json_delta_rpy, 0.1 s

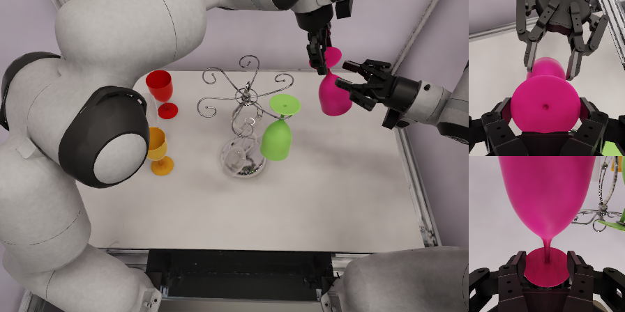R 465 -243 372, 43 90 2, -90 43 -9, 47. L 487 -188 401, -9 -39 -92, -97 24 -1, 73. Camera -98 9 947, 50 2 -87, 3 -100 -1

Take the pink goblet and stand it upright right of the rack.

{"right": {"position": {"x": 2.1, "y": 4.4, "z": 0.7}}, "left": {"position": {"x": 0.3, "y": 0.0, "z": -0.1}, "rotation": {"roll": 0.0, "pitch": -0.1, "yaw": 0.2}, "grip": 0.38}}
